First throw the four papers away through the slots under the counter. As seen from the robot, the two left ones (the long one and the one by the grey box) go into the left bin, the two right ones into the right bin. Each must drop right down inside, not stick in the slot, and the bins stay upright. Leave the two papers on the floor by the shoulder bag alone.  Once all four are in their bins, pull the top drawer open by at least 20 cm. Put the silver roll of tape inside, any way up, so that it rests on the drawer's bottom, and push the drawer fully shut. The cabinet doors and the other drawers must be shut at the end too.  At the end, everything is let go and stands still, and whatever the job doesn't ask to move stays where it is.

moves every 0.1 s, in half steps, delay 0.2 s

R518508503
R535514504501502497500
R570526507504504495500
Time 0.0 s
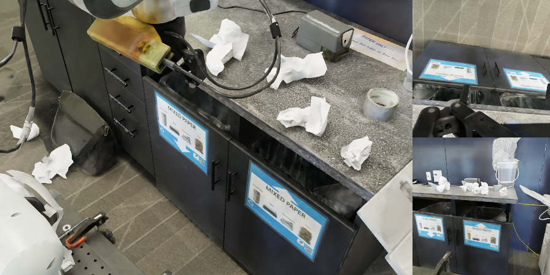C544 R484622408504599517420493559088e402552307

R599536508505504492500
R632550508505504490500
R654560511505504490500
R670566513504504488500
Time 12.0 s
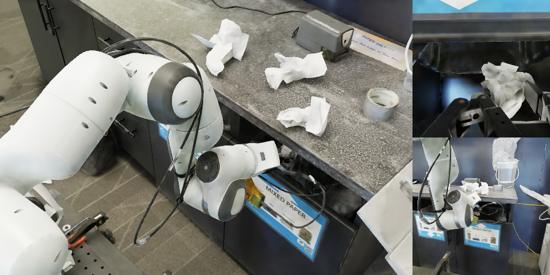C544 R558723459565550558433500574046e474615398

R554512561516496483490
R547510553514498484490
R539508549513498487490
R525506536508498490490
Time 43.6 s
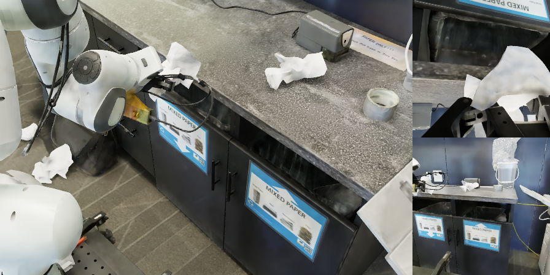C544 R470681489536563569412498548039e428565390

R492556467501500494490
R504584483
R512610497504500495490
R517626508505500497490
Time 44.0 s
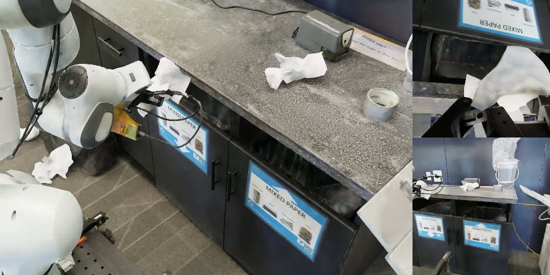C544 R464688480535566567412500547039e427566390

R521628520505498497490
R524622528508498498490
R530602541511498495490
R533584550514500496490e516614561
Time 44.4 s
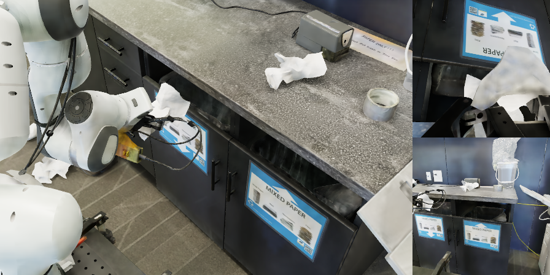C544 R464708476534569564412501547039e428578401

R541556566517500494490e512600547
R548536578519500493490
R556512588522498489490
R559498588522498489490
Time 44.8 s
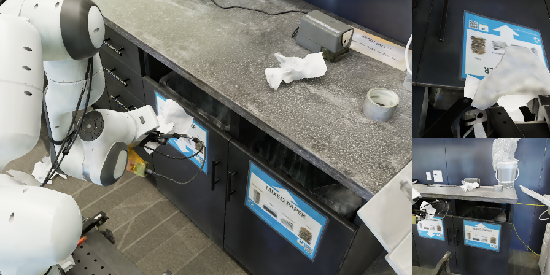C544 R466723479534570563412500547039e430592409

R559492588522498489490
R559490586520498490490
R558492584516498492490
R559494581515498493490
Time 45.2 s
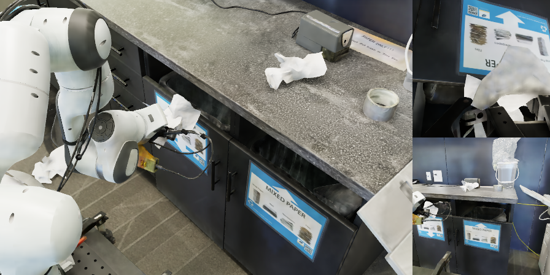C544 R472725489536565567412500547039e431599412

R559496581511498495490e512546512
R559496581509498495490e512544509
R559494581509498495490
R555492581509498495490
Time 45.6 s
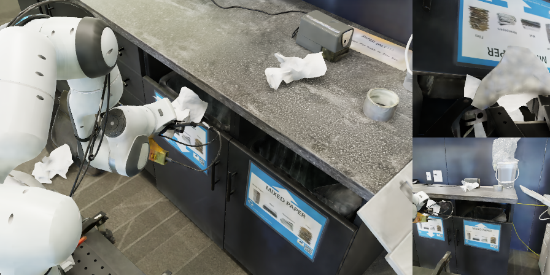C544 R478725499536562569412500547039e434604413

R552492581509498495490
R555492579509498495490
R558492579510498494490
R559492581510498494490
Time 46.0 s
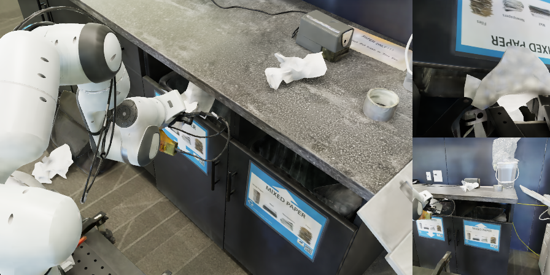C544 R484725508537562569412500547039e435608414

R559494581514498492490
R559494581515498491490
R558496579519498488490
R558496579520498487490
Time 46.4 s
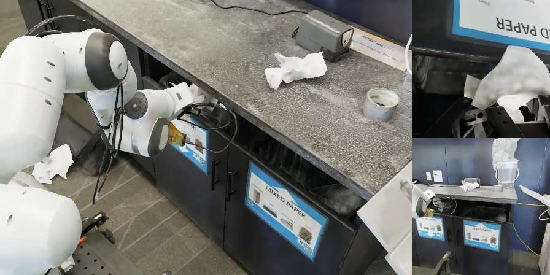C544 R490725517538560570412500547039e437613414

R558496579525498487490
R559496581527498486490
R553494571525498487490
R546494563523498488490
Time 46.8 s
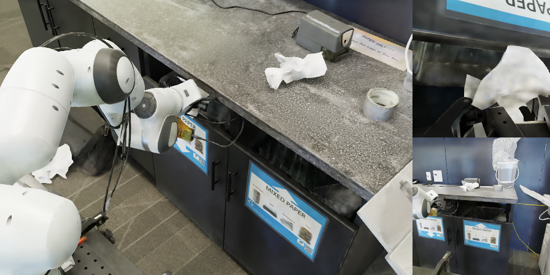C544 R496725526539555574412500547039e439623415

R533492546518500491490
R524488532514500492490
R518486522510500494540
R517484516509500495540
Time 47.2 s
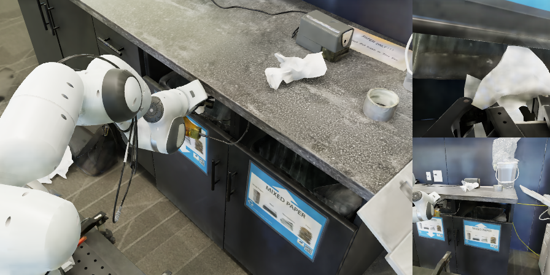C544 R500727532540549578411500546039e441633414

R517484513509500495540
R518486510509500495540
R516490507506500494534
R511494503505500497525
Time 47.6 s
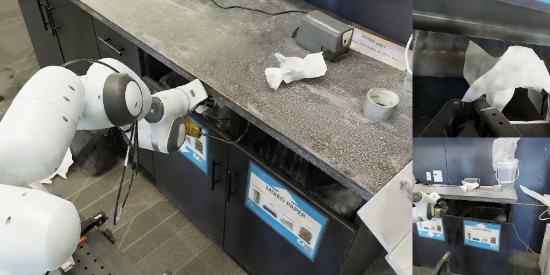C544 R501726534541547579411499546059e441636414

R504496500503500498517
R500496500503500498508
R497494499
R497496499
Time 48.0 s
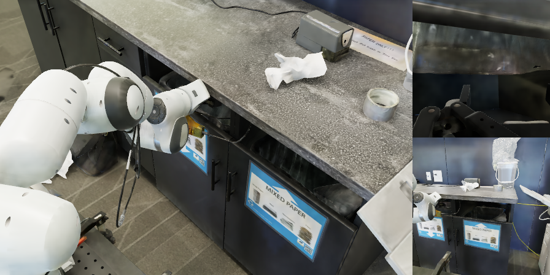C544 R503725535541545579411500546089e442638413

R497496499
R497498499
hold
hold
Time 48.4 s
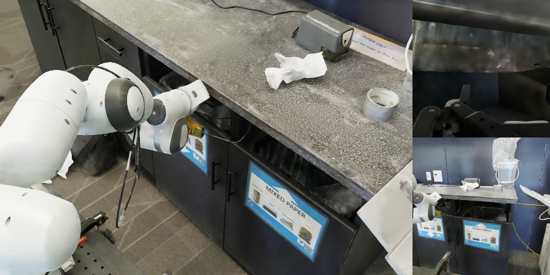C544 R503725535542544580411500546088e442639413

hold
hold
hold
hold
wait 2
